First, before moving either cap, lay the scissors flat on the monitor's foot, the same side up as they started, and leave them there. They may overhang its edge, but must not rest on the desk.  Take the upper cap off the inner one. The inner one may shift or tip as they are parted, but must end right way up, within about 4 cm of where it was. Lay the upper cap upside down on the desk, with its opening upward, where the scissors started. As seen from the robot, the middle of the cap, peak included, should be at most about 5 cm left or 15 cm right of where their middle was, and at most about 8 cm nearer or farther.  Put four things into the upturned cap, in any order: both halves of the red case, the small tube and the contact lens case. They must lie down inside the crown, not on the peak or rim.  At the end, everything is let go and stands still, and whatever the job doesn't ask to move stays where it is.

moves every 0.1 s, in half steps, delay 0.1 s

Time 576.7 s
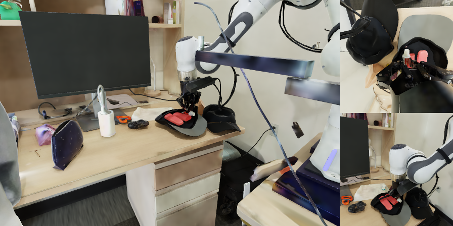C522 R529597494512598513417517447023e611464449

R498504506495502497514
R499504504496500499509
R500504500497500501509
R501504498
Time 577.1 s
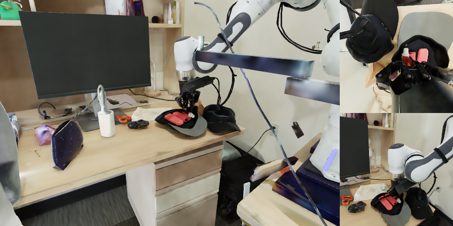C522 R528597496513598512417517447030e610465449

R502504497
R502504497
hold
hold
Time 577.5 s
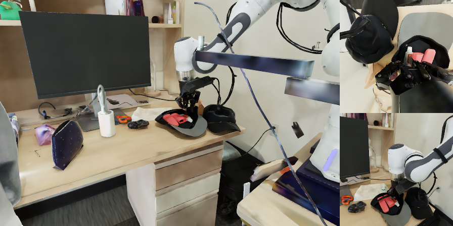C522 R529598496513599511417517447031e610466449

hold
hold
hold
hold
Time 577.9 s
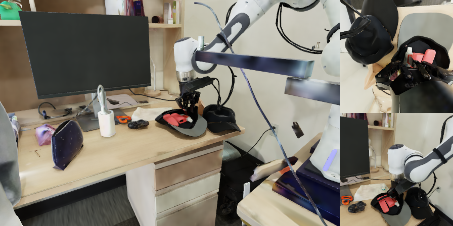C522 R529598496513599510417517447031e609466449

hold
hold
R503496499
R503496499
